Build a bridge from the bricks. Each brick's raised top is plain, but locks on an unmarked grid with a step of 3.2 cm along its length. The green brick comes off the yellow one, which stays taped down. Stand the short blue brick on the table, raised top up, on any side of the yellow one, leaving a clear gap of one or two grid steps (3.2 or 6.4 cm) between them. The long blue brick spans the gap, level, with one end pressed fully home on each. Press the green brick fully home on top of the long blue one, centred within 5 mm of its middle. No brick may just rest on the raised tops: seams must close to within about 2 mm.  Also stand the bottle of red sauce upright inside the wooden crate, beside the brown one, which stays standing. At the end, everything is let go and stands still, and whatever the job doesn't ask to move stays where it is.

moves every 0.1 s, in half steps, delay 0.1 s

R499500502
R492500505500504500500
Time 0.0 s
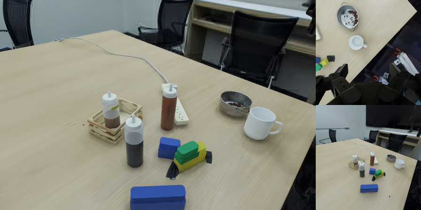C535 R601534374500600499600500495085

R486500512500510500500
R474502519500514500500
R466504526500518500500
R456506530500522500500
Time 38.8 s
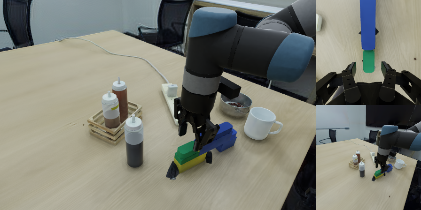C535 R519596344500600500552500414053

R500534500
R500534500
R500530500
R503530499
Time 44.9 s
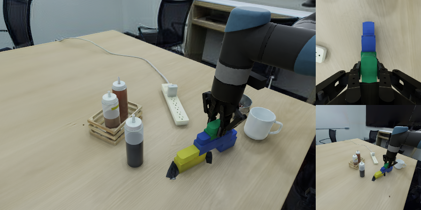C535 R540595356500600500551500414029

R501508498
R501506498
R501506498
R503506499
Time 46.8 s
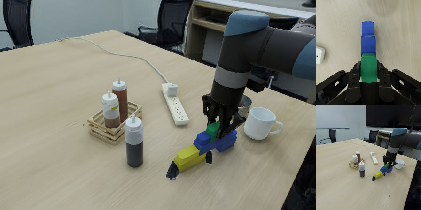C535 R540597356500600500551500414033

R500498500500500500524
R500498500500500500516
R500462500500500500505
R499426502
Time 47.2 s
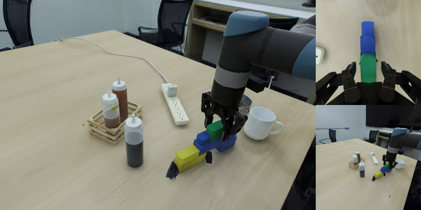C535 R540596356500600500551499414053

R499396502
R497396501
R496432502
R496468502
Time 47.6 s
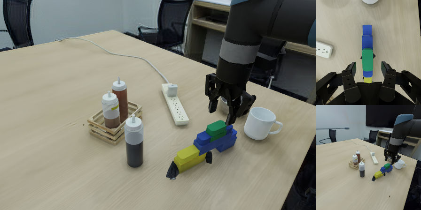C535 R540580356500600500551499414053

R499494502
R499494502
R499496502
R499496502
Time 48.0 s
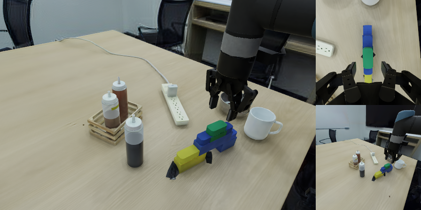C535 R540579356500600500551500414053

R499496502
hold
hold
hold
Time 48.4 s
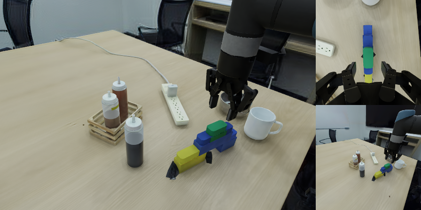C535 R540579356500600500551500414053

hold
hold
hold
hold
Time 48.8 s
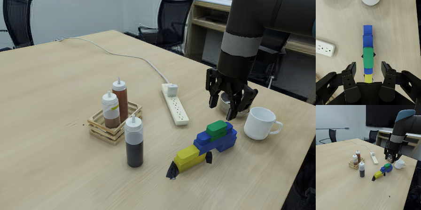C535 R540579356500600500551500414053

done
